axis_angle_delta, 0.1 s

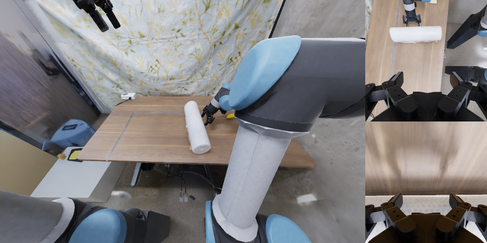R 600 -119 60, -7 42 -91, -99 -14 0, 85. L 451 240 609, 3 -31 -95, -100 -9 0, 85. Camera 37 15 630, 69 3 -72, 3 -100 -2

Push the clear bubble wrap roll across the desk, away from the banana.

right position: -0.4 2.6 0.2; rotation: 0.00 -0.16 -0.99 3.4; gripper: 8.5
left position: 0.0 0.0 0.0; gripper: 8.5
